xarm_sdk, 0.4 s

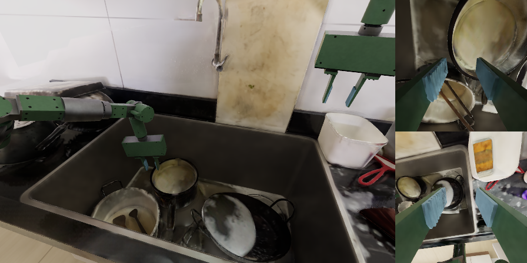R 584 -361 566, 9 -5 -99, -44 -90 0, 46. L 721 187 187, 2 -11 -99, -5 -99 11, 43. Base. Camera 136 -2 760, 83 0 -56, 0 -100 1
right.set_servo_cartesian([583.8, -360.9, 565.8, 179.7, -5.8, -25.9])
right.set_gripper_position(450)
left.set_servo_cartesian([720.7, 187.4, 187.0, 173.8, -1.7, -2.9])
left.set_gripper_position(429)
base.move(0.0, 0.0, 0.0)

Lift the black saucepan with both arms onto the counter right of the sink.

right.set_gripper_position(434)
left.set_servo_cartesian([751.7, 205.1, 154.8, 174.4, -4.8, -8.3])
left.set_gripper_position(433)
